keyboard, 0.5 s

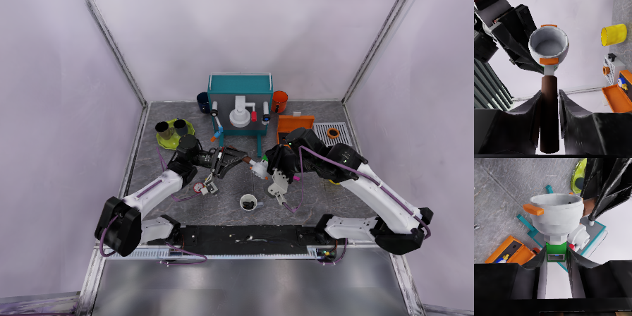R 103 637 365, -61 73 29, -68 -68 26, 26. L 13 648 373, 97 -1 -26, 7 97 24, 22. Camera 951, -1 87 50, 100 1 0

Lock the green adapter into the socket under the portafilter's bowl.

R> z19 L> d1 f1 q1 x22
